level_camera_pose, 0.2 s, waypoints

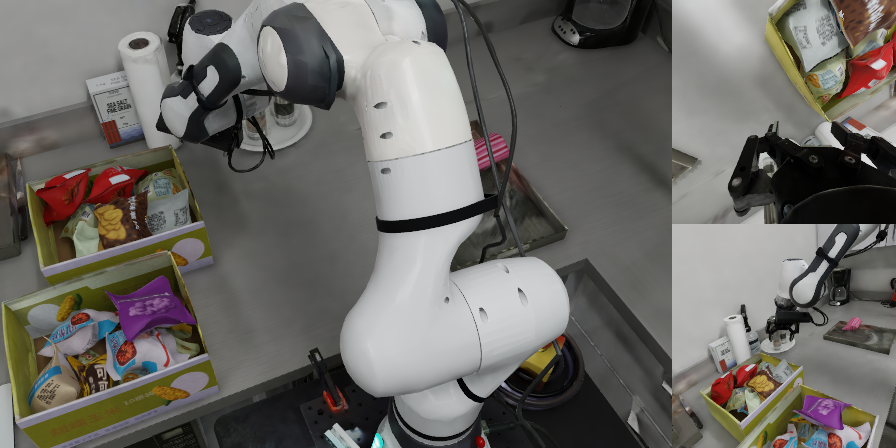R -272 922 985, -20 96 18, -95 -24 21, 88. Camera 1103, -1 76 65, 100 1 0
R432730496480596518405476521088

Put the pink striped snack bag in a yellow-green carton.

R456732495477596515409473533088
